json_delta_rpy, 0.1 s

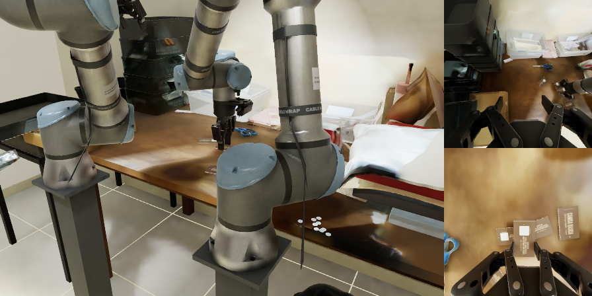R 418 11 41, 0 -1 -100, -100 -7 0, 48. L 378 360 419, 47 -1 -88, -3 -100 0, 88. Camera -543 -601 520, 77 50 -40, 54 -84 0

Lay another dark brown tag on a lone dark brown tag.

{"right": {"position": {"x": 4.0, "y": 11.6, "z": -0.5}, "rotation": {"roll": 0.0, "pitch": 0.0, "yaw": 2.0}, "grip": 0.44}}
